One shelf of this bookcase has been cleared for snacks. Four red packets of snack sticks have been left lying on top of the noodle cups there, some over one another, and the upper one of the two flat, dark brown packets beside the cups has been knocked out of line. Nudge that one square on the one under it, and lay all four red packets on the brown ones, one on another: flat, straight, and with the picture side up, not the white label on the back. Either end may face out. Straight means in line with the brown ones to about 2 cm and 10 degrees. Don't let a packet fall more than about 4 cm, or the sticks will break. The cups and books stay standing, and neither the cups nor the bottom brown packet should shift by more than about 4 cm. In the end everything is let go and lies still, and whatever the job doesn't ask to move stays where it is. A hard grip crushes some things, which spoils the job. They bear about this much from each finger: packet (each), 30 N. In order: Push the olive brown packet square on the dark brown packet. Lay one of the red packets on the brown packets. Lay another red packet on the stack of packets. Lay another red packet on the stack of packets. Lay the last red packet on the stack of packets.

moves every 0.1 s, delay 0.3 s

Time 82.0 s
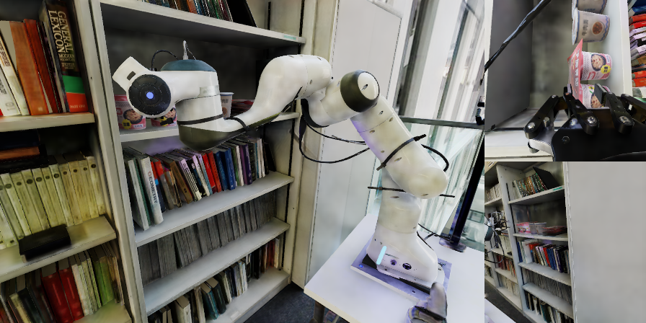C518 R434510440473503596504600498048e565513418

R486494529501498504500
R485495524501497503500
R486497520502497503500
R487498513502497503478
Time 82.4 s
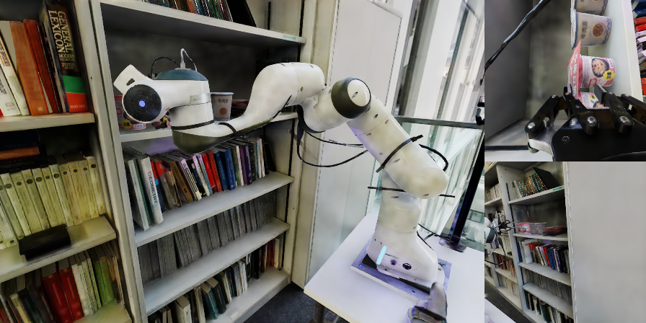C518 R433512450478502597503600499048e562517419

R489498507502497502477
R489498503502497502480
R490497502502497502490
R490498502502497502500
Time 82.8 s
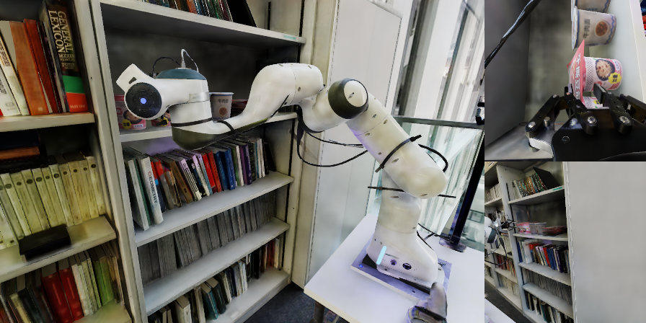C518 R432511455478502598502600498040e562517421

R490499502502497502500
R492500502502497502500
R494500502
R497500502
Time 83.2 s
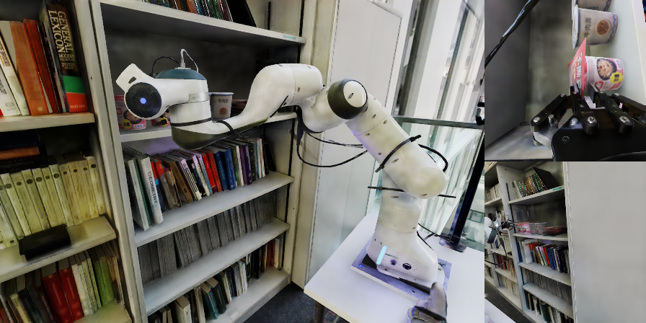C518 R431511455478501597501600499025e562517421

hold
hold
R501494499
R501488499
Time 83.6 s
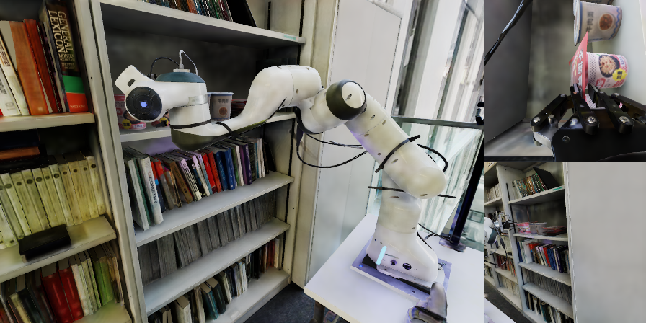C518 R429511456476499597500600501025e561518422

R501478499500500500490
R501469499500500499490
R502466499500500498492
R502465498
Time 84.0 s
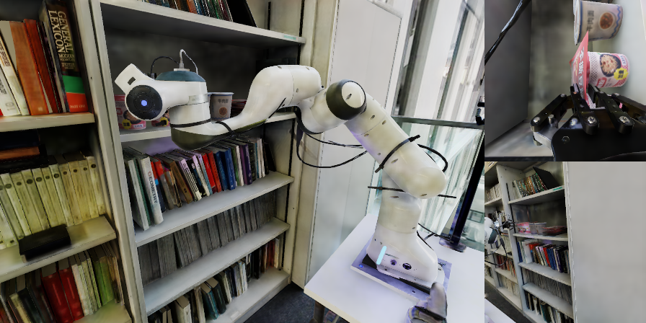C518 R429509456475499597499600500024e561518422

R502474497
R501483496
R501490496
R500494497
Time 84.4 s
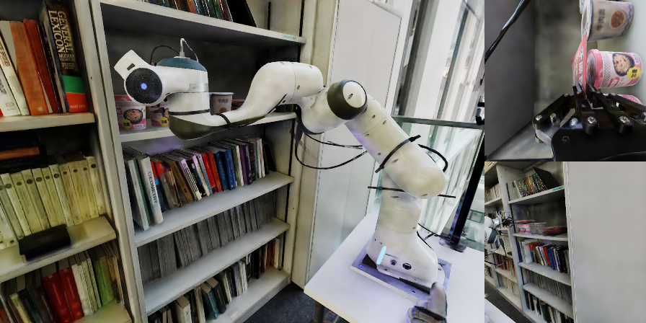C518 R429502457475500597498600499015e561518421

R500495497
R501495498
R501495498
R501496498
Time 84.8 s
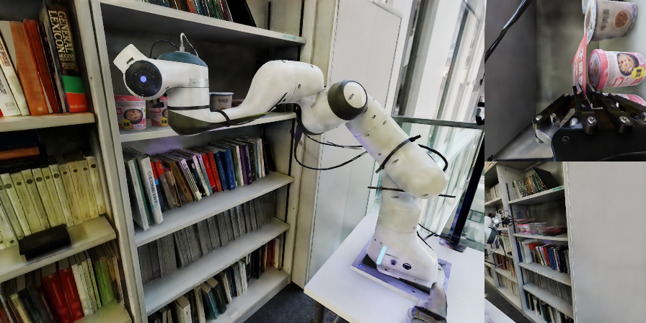C518 R429500457475501597498600499015e561518420

R501497499
hold
hold
hold
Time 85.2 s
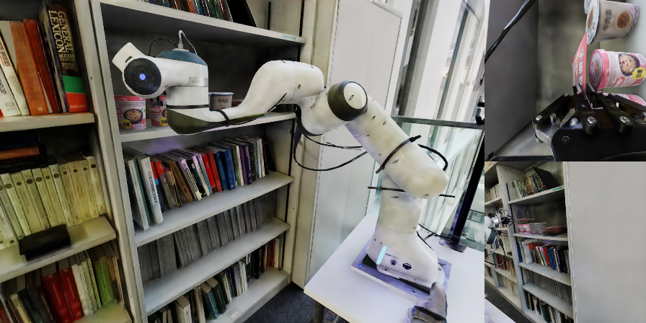C518 R429499456475500597500600500015e561519420

hold
hold
hold
hold
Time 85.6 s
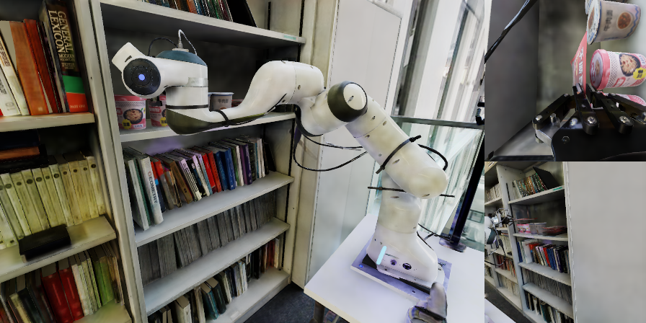C518 R429498456475500597500600500015e561518420

R512495509
R522490519500499501500
R523489519
R532490524
R537492524499496500500
R541494525499495500500
R535498517500495500500
R539501518500495500500
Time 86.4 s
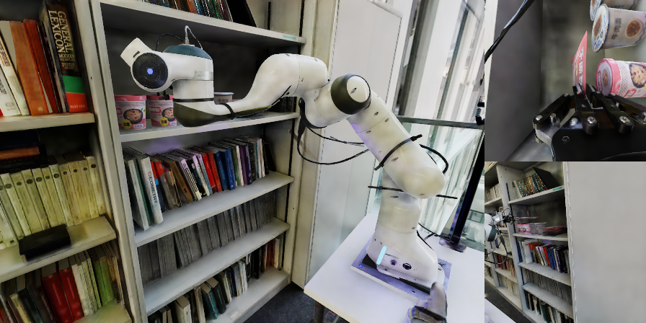C518 R433494463477499597500600501015e565513424

R542506519500495500500
R547508523500496500500
R542508519500497500500
R545509520
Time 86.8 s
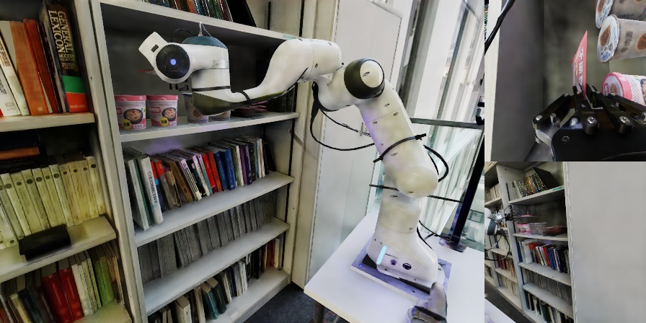C518 R441490470473500596500600500015e576502430

R547511520500497500500
R550511524499496500500
R544511519
R548511522
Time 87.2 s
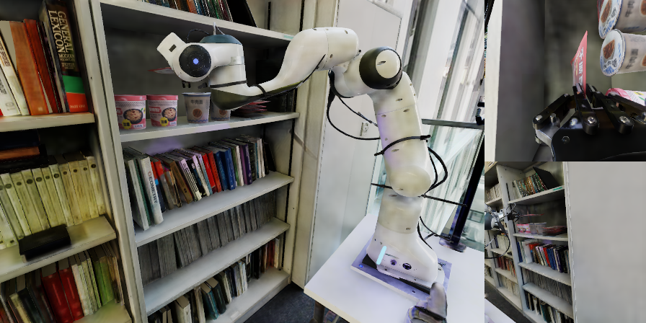C518 R449489478471499596500600501015e587494431

R550512523499499501500
R553514527499498501500
R547513521
R550513522
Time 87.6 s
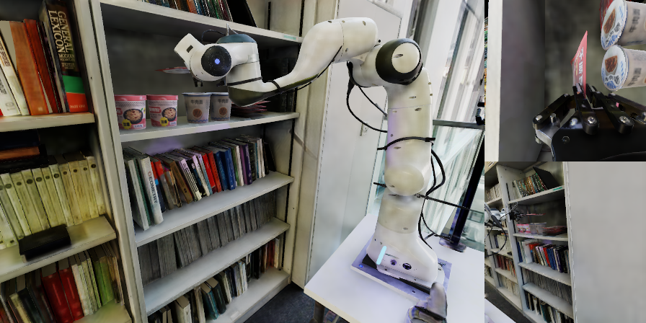C518 R457488485467499594501600501015e598488428

R551514522498499502500
R554515526497499502500
R547515521497500502500
R549515522497500502500
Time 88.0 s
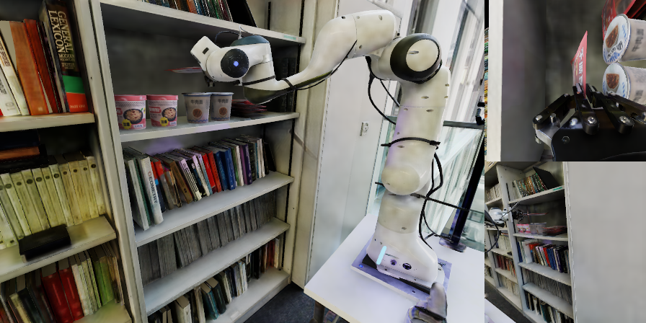C518 R465488492465498594501600502015e608484423

R549516522497499502500
R553516525496499502500
R546514520497500502500
R547513520497500502500
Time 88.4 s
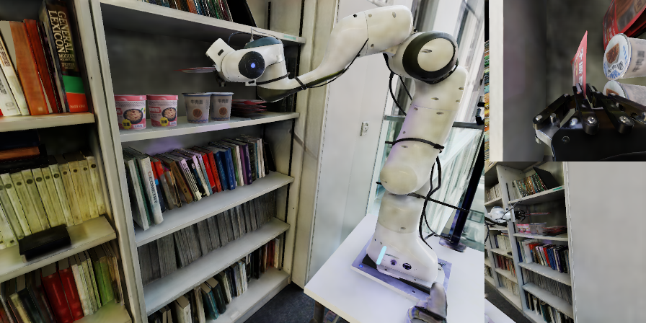C518 R474488500462498593501600503015e615482418

R547513521498499502500
R550514525498498502500
R543513520498499502500
R544513520498499503500
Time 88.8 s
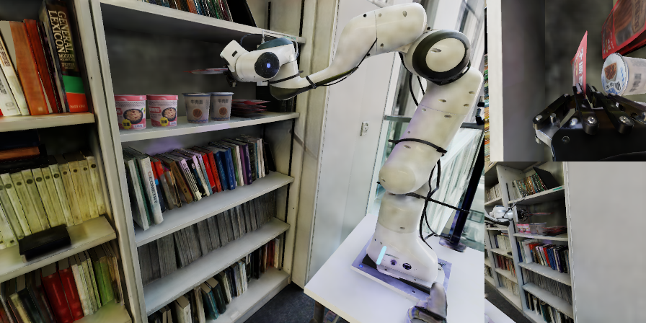C518 R484488507461499592502600502015e621482414

R544513520498499503500
R548513524498499503500
R541513519498499503500
R542514519497499503500
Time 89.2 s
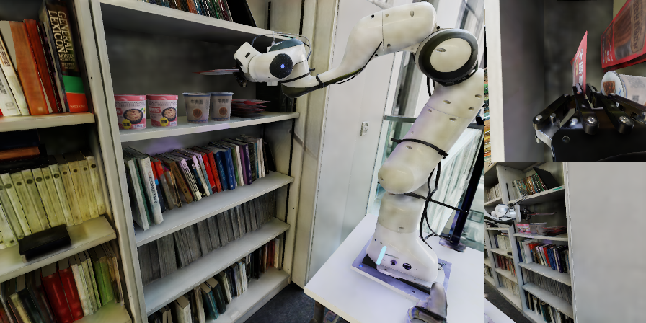C518 R493489515459499591502600502015e626482411

R542515519497499503500
R546516523497499503500
R539515517497499503500
R539521516497499503500
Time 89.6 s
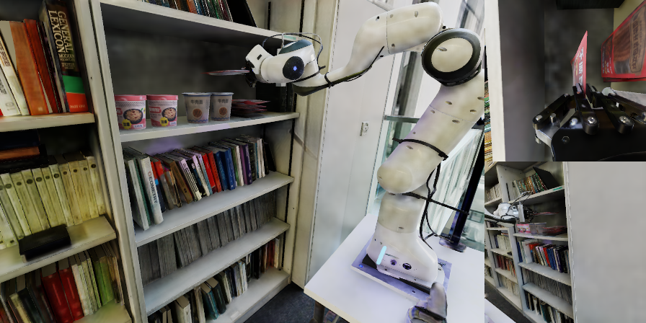C518 R502489523457499590502600502015e629482410

R538526516497499503500
R540531517497498503500
R533541512496499503500e513501497
R524548504496499503500
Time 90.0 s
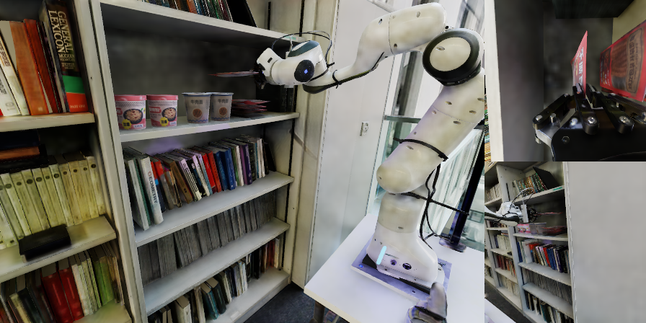C518 R511491531455498589502600503015e631482410

R514545495496500504500
R509542492497500504500
R508537493497501505500
R508531495498501505500
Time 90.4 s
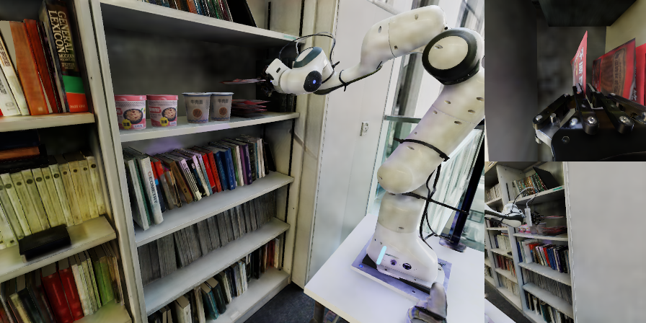C518 R519500536453499588503600503015e632482411

R509528497498501505500
R509525497498501504500
R509523497498502504500
R509520497498502504500
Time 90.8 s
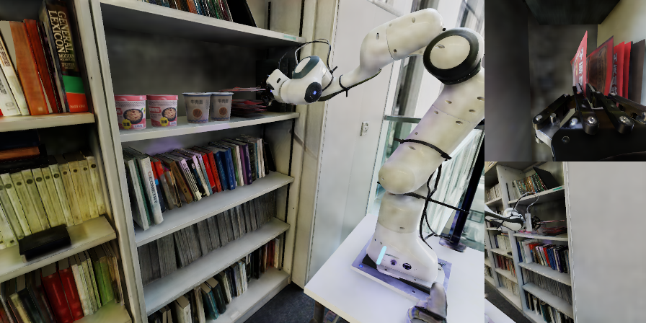C518 R518509535452500588503600502015e633482412

R509519497498502504500
R508518497498501505500
R508518497498501505500
R508518497498501504500
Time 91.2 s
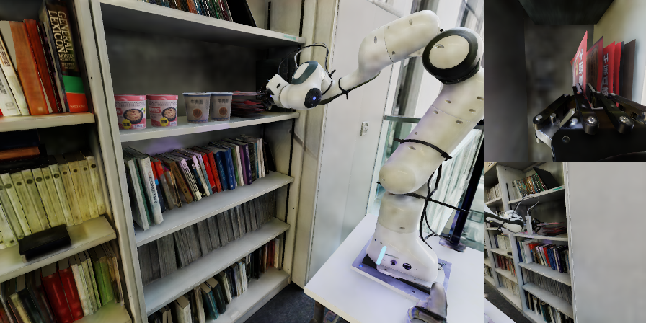C518 R518513535453500588504600502015e633482412

R509515497498502504500
R509512497498502504500
R509510497498502504500
R509510497498502504500
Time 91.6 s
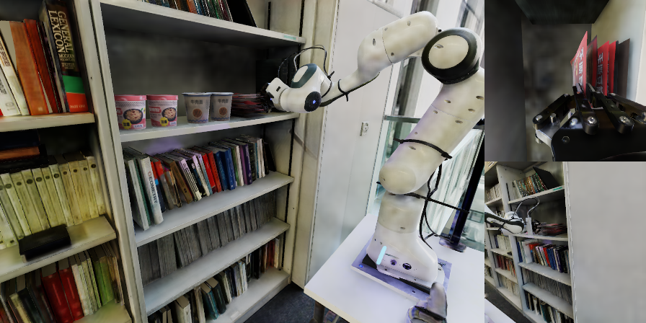C518 R518516535452500588503600502015e632482413

R509510497498502504500
R509510497498502504500
R508509497498501504500
R507506496
R505502496
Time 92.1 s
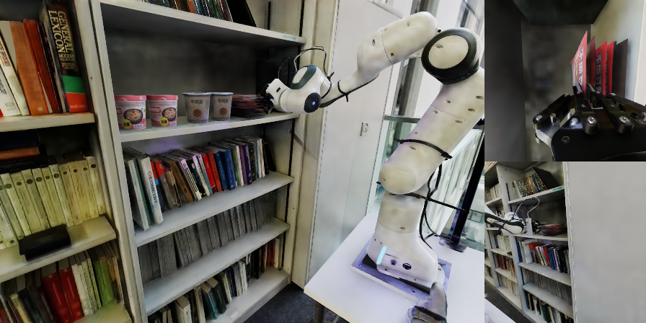C518 R519517535453500588502600501015e632482413

R504499496
R502498497
R501498499
R499498500
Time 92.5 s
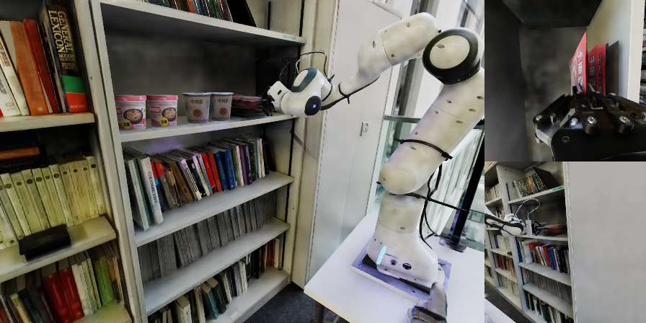C518 R520519535454500589499600499015e633482412

R499498501
R499498502
R499498502
R499499502
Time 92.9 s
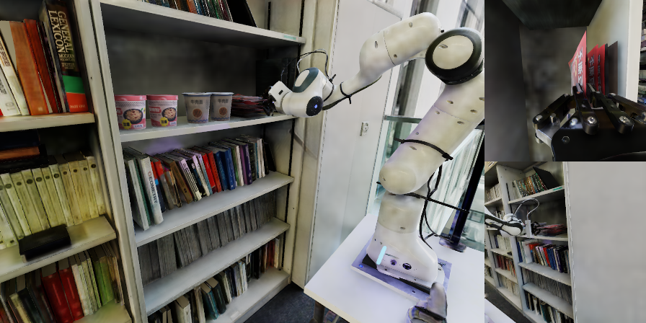C518 R521519534453500588499600500015e634482411

R499499502
R499499502
R499499502
R499499502
R498500502500500499527
R497502503500500499527
R503502496500500499524
R509504491500500499515
R522504483500500499506
R534505476
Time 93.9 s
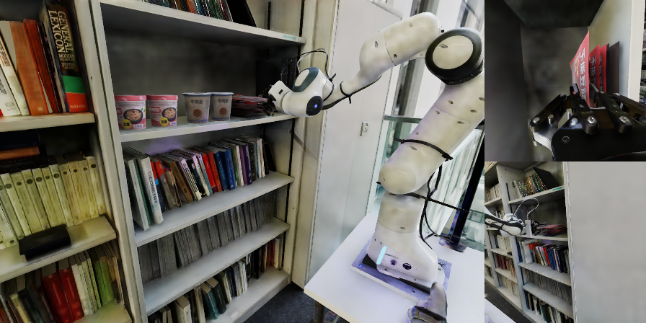C518 R521518534453499588499600500031e634482411

R536506475
R540507478
R541508483
R534509491497500499480
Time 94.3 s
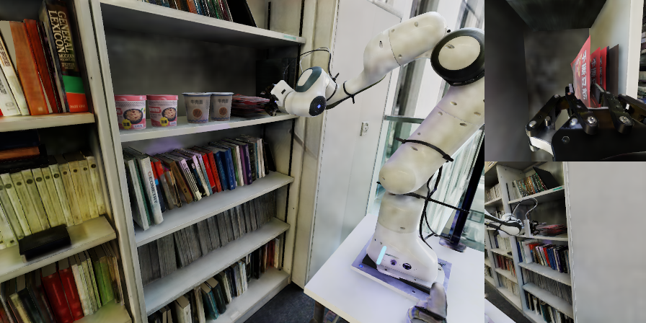C518 R524517532454498589499600502042e636483408

R526509496497500499480
R513509499497500499467
R503510502497499499477
R493511508497499499487
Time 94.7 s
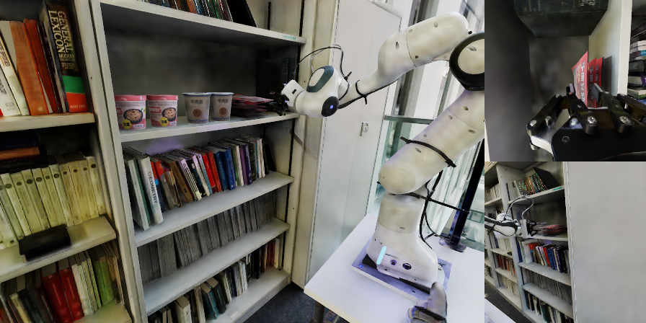C518 R533517529454497589499600503034e642485402

R486511515497499499500
R477511524497499499500
R469510531
R466509534
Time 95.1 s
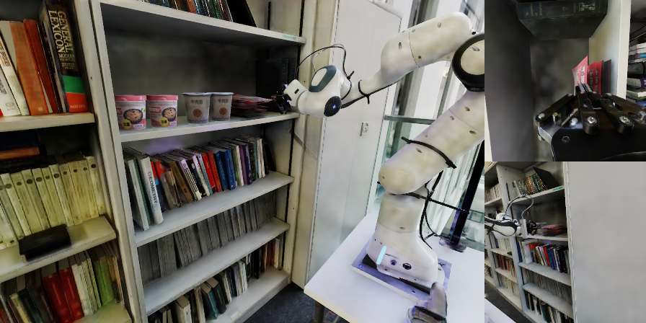C518 R535516529454497589499600503005e643485401

R465510534
R471510527
R477509520
R484508512
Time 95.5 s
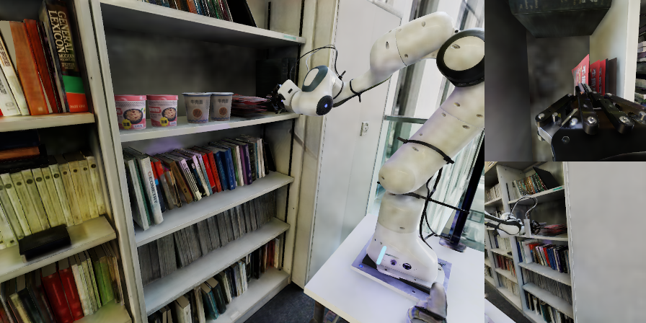C518 R529517536454498589499600502005e637483408

R490506506
R501506495
R510506485
R516502472497498499500
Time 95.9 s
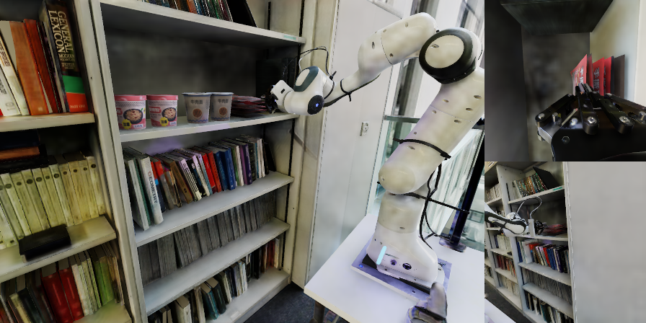C518 R524518541454499589500600501005e632482414

R522499459496496498500
R522498456495495498500e539509469
R522494453494494497500e540511468
R519495454493494496500
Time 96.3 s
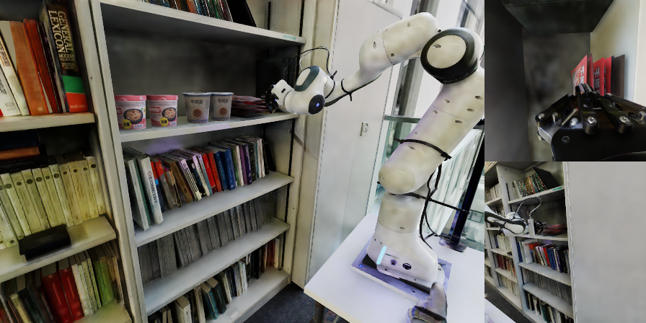C518 R525517539453499588500600501005e634482412

R516496457493494495500
R512497462493495495500
R510500469494496495540
R510502476495497496540
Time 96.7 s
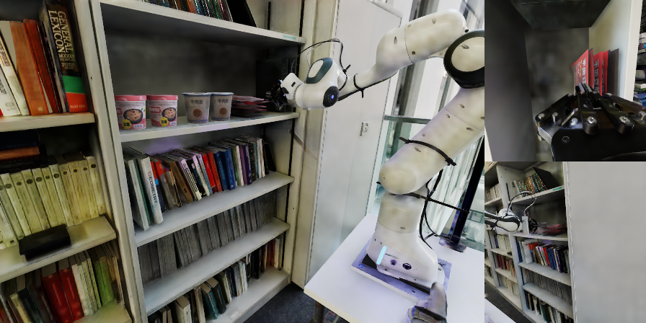C518 R529512528448503585501600497005e642484404

R508504480495497496540
R506505483496498496540
R505505484496498496540
R504505485496498497533
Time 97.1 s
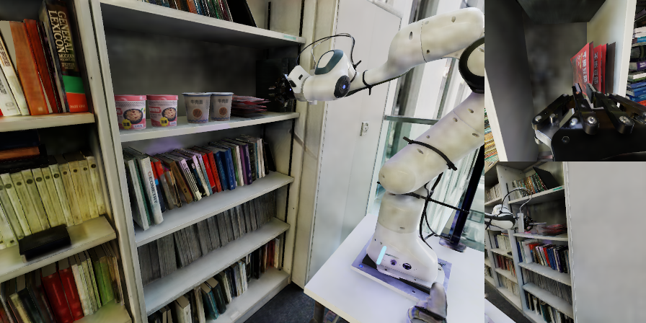C518 R531509520444507583504600494022e646486398

R504504485496498497524
R504503486497498497515
R503504488497498497506
R502504491498499498500
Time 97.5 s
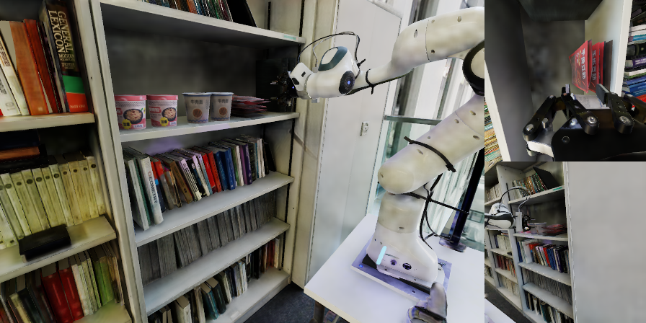C518 R532508516443510581506599491059e647487395

R502505493498499498500
R501506494
R501507495498499498500
R501507495498499498500
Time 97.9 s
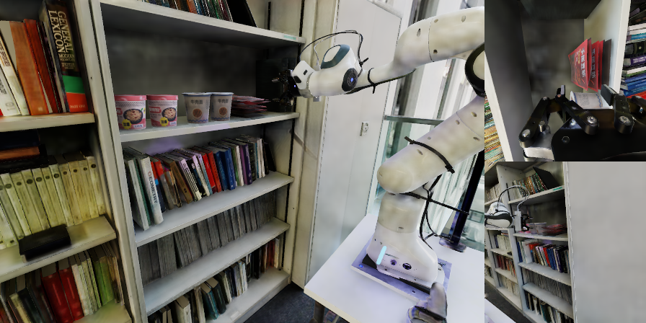C518 R533508514442511581507599491070e647488394

R502506496
R503504497
R503502499
R503501500
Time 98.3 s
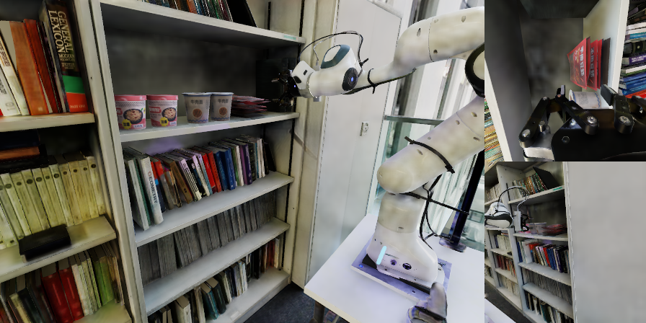C518 R532509514441513580508599490070e647488394

hold
hold
hold
R498499499
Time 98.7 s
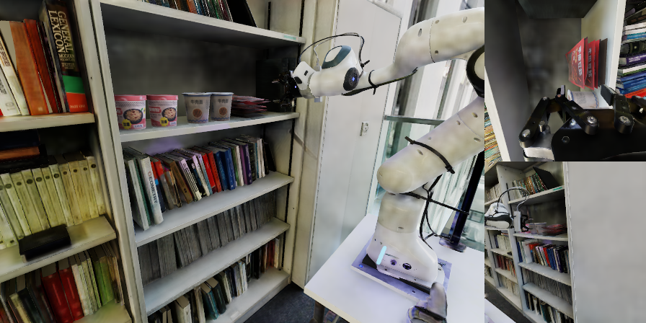C518 R533509513441514580509599489070e647488393

R498499499
R498499499
R498499499
R498499499
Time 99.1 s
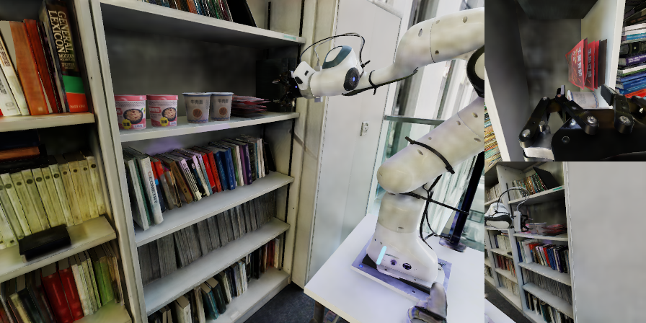C518 R533509513442514580508599489070e647488393

R498499499
R498499499
hold
hold
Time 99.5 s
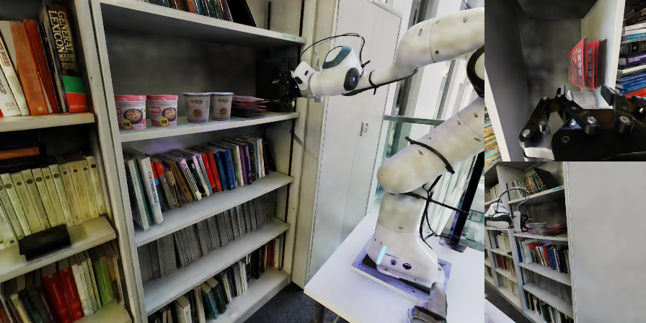C518 R533509513441514580508599489070e647488393

hold
hold
hold
hold
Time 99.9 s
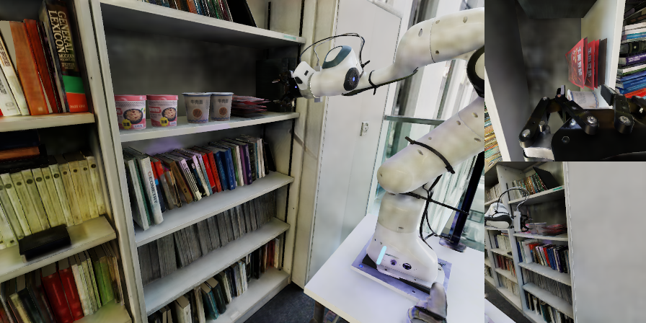C518 R533509513441514580508599489070e647488393

done
